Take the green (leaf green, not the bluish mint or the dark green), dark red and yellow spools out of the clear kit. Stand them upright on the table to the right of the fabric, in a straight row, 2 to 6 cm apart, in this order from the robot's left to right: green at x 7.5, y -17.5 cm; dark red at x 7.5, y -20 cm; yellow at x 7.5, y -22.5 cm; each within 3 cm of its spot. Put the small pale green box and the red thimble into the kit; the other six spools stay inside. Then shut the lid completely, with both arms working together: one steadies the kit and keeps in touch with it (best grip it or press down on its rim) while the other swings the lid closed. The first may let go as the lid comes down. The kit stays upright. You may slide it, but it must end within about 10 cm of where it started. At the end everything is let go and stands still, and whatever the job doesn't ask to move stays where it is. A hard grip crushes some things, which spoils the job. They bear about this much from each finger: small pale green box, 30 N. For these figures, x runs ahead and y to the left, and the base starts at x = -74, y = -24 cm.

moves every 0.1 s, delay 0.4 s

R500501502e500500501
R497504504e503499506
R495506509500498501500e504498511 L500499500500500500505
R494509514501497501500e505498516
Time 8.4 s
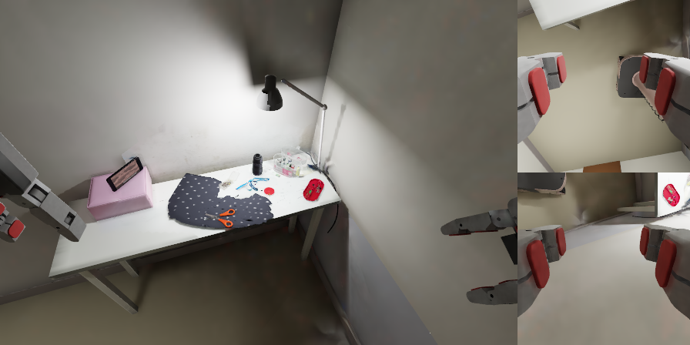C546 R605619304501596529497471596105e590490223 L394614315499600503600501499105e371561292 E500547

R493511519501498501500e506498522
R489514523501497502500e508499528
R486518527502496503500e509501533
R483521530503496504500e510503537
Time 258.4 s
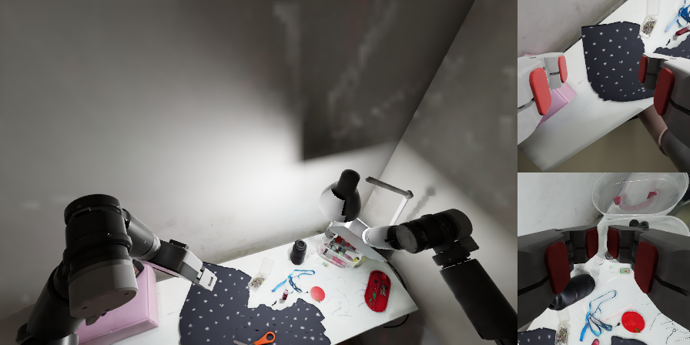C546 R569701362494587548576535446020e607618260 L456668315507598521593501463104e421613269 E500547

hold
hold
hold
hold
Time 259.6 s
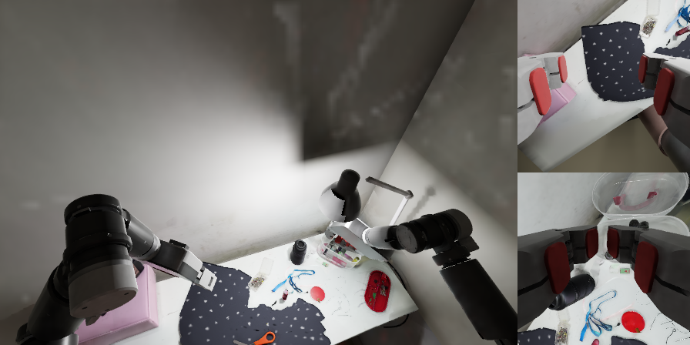C546 R569701362494587548576535446020e607618260 L456668315507598521593501463104e421613269 E500547

hold
hold
hold
hold
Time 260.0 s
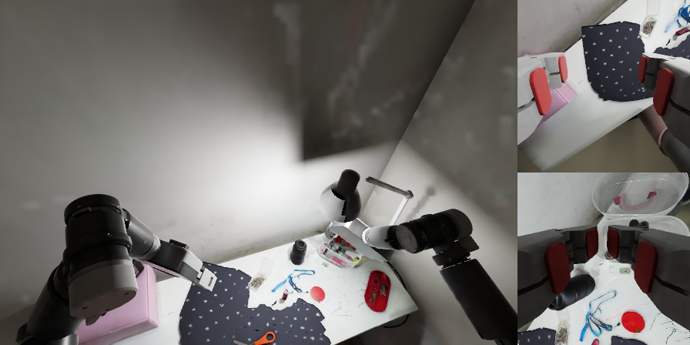C546 R569701362494587548576535446020e607618260 L456668315507598521593501463105e421613269 E500547

hold
hold
hold
hold
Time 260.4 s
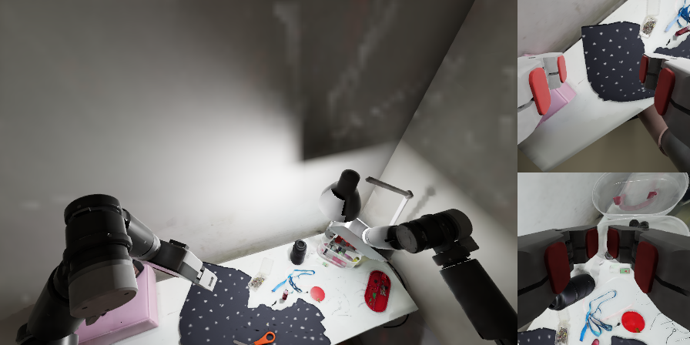C546 R569701362494587548576535446020e607618260 L456668315507598521593501463105e421613269 E500547

hold
hold
hold
hold
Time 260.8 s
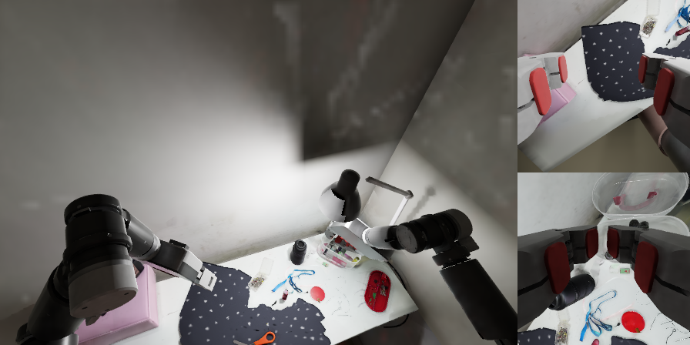C546 R569701362494587548576535446020e607618260 L456668315507598521593501463104e421613269 E500547

hold
hold
hold
hold
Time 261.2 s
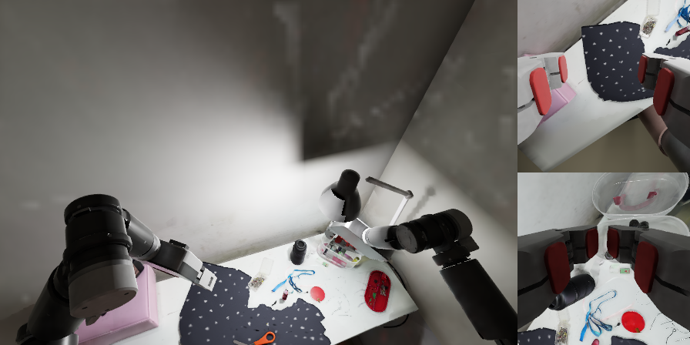C546 R569701362494587548576535446020e607618260 L456668315507598521593501463105e421613269 E500547

hold
hold
hold
hold
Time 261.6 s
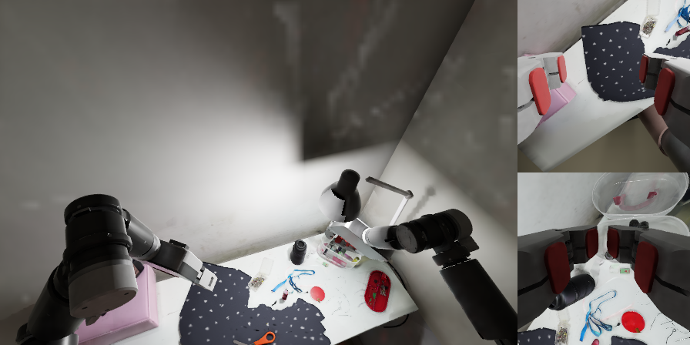C546 R569701362494587548576535446020e607618260 L456668315507598521593501463105e421613269 E500547

hold
hold
hold
hold
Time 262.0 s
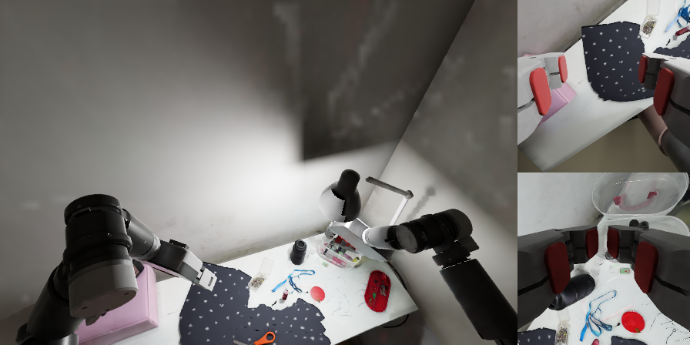C546 R569701362494587548576535446020e607618260 L456668315507598521593501463104e421613269 E500547

hold
hold
hold
hold
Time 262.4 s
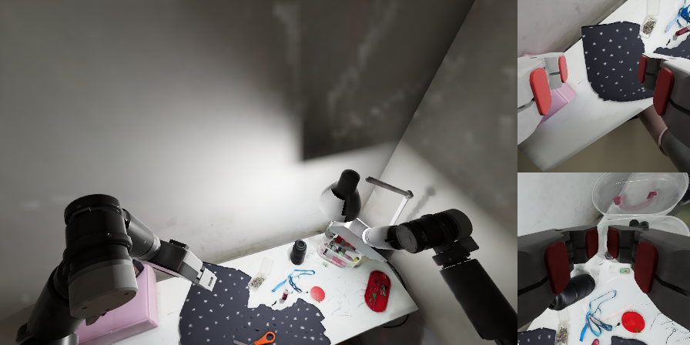C546 R569701362494587548576535446020e607618260 L456668315507598521593501463105e421613269 E500547

hold
hold
hold
hold
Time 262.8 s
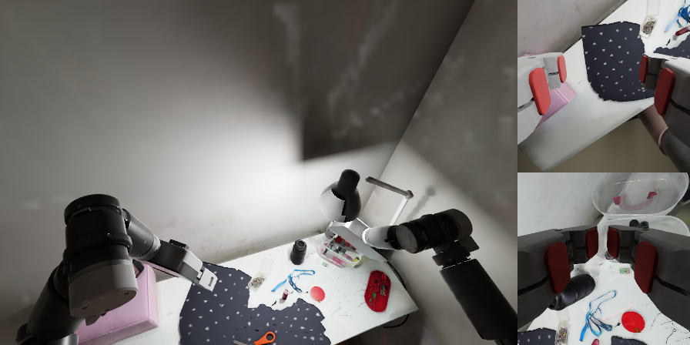C546 R569701362494587548576535446020e607618260 L456668315507598521593501463105e421613269 E500547

hold
hold
hold
hold
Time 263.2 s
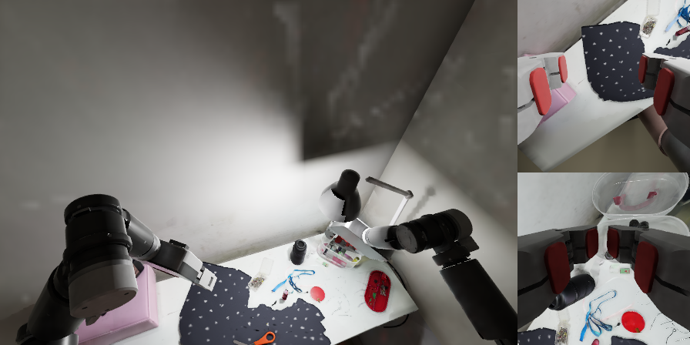C546 R569701362494587548576535446020e607618260 L456668315507598521593501463104e421613269 E500547

hold
hold
hold
hold
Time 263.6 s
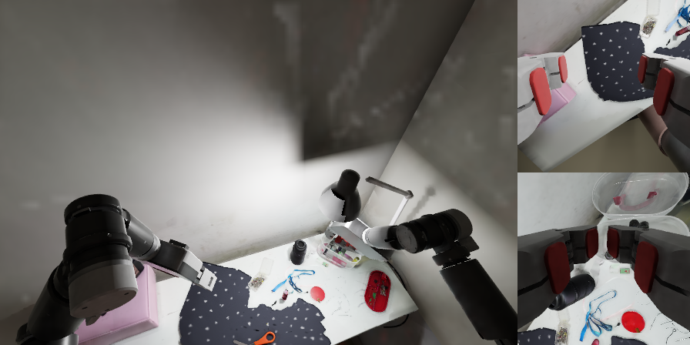C546 R569701362494587548576535446020e607618260 L456668315507598521593501463105e421613269 E500547

hold
hold
hold
hold
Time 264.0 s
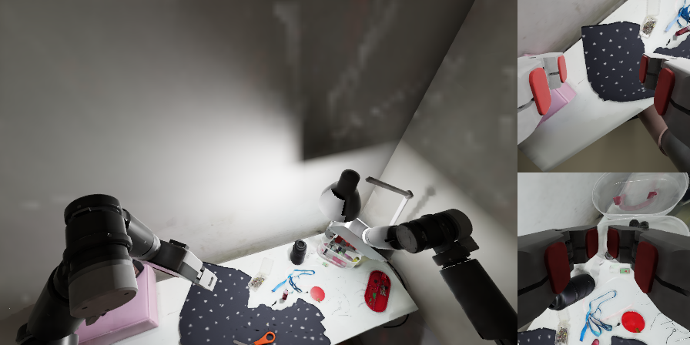C546 R569701362494587548576535446020e607618260 L456668315507598521593501463105e421613269 E500547

hold
hold
hold
hold
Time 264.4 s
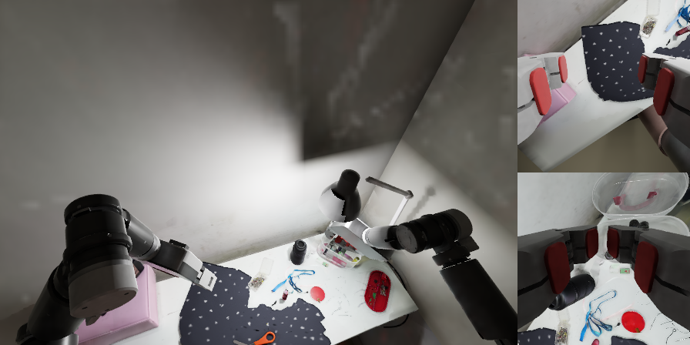C546 R569701362494587548576535446020e607618260 L456668315507598521593501463105e421613269 E500547

hold
hold
hold
hold
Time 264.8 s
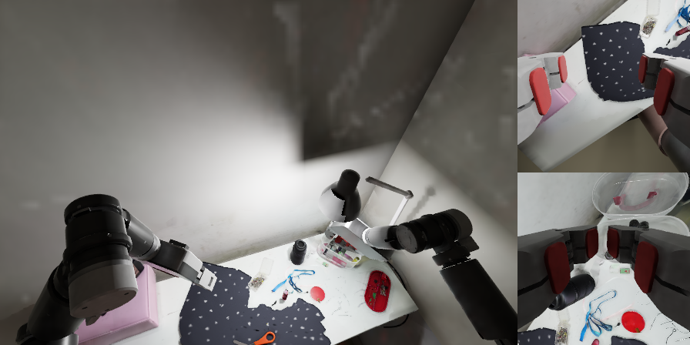C546 R569701362494587548576535446020e607618260 L456668315507598521593501463105e421613269 E500547

hold
hold
hold
hold
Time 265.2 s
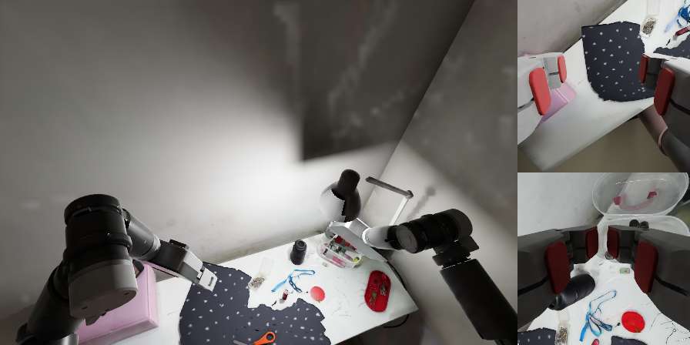C546 R569701362494587548576535446020e607618260 L456668315507598521593501463105e421613269 E500547

hold
hold
hold
hold
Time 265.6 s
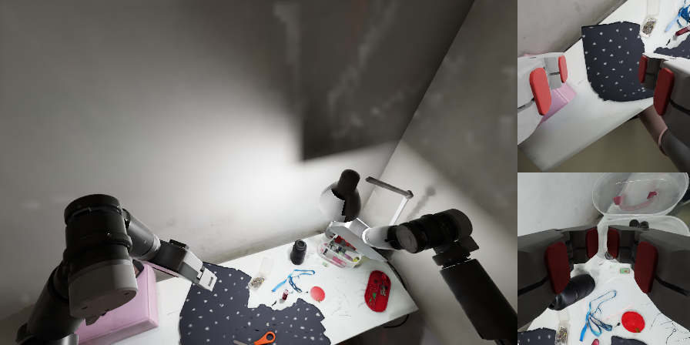C546 R569701362494587548576535446020e607618260 L456668315507598521593501463104e421613269 E500547

hold
hold
hold
hold
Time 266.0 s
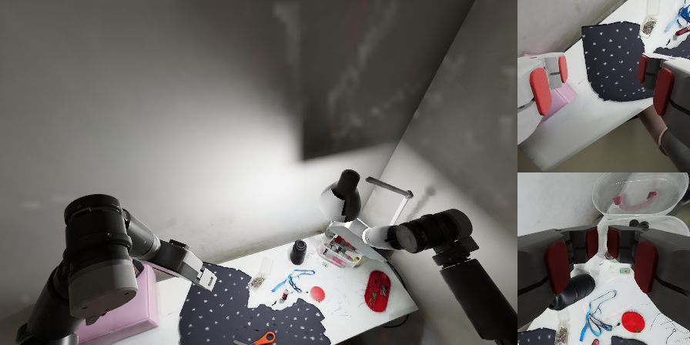C546 R569701362494587548576535446020e607618260 L456668315507598521593501463105e421613269 E500547

hold
hold
hold
hold
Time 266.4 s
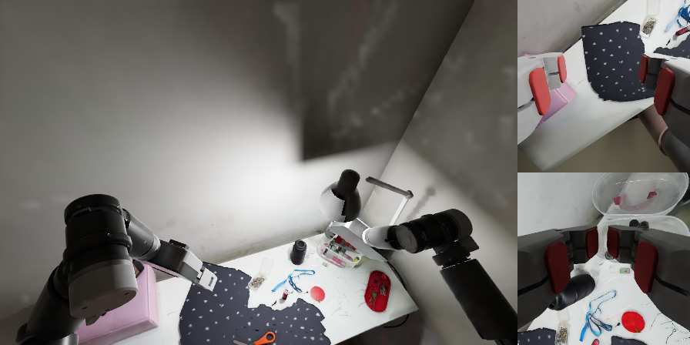C546 R569701362494587548576535446020e607618260 L456668315507598521593501463106e421613269 E500547

hold
hold
hold
hold
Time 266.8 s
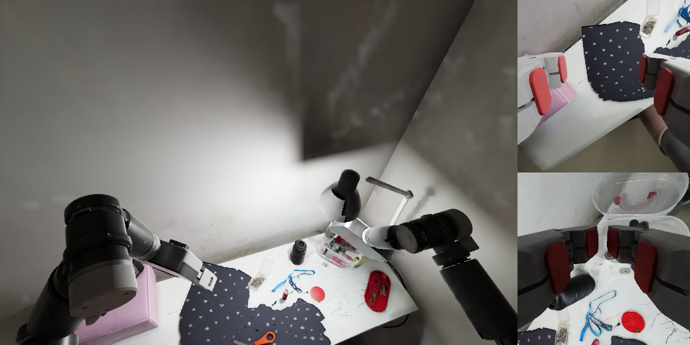C546 R569701362494587548576535446020e607618260 L456668315507598521593501463104e421613269 E500547

hold
hold
hold
R500502500
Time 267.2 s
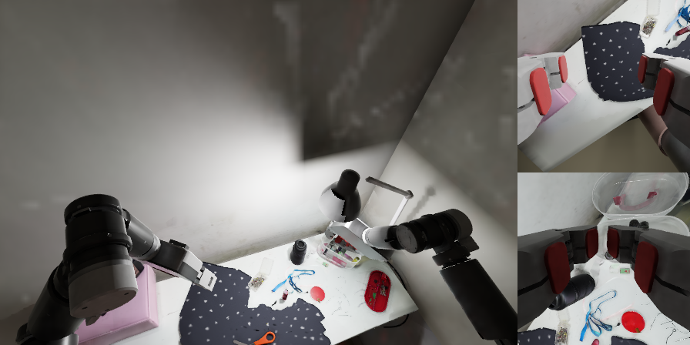C546 R569701362494587548576535446020e607618260 L456668315507598521593501463105e421613269 E500547

R501504501500501500500
R502503501
R501503500
R501503501500501500500
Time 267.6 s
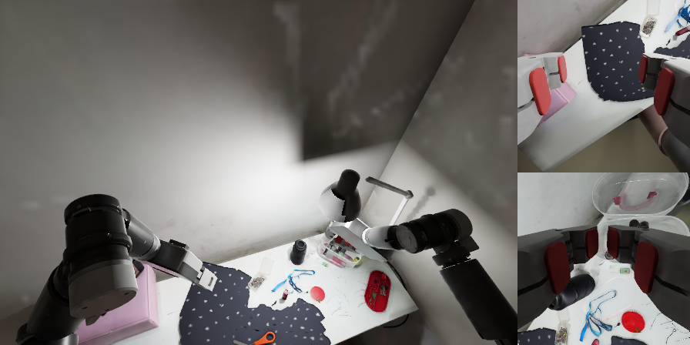C546 R569701362494587548576535446020e607618260 L456668315507598521593501463106e421613269 E500547

hold
R500501500
R501502500
R501502500
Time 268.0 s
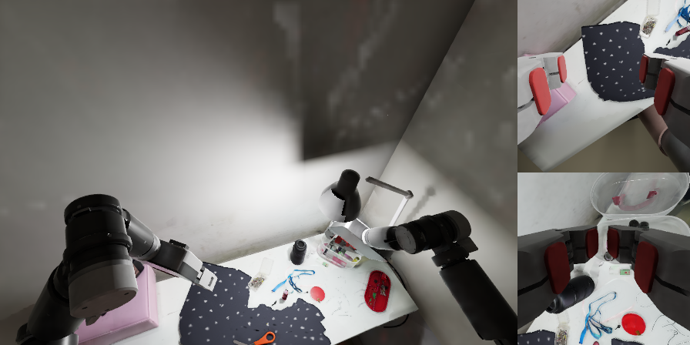C546 R570703362494587548576535445020e607618260 L456668315507598521593501463105e421613269 E500547

R501502500
R501502501
R501502500500501500500
R500502500
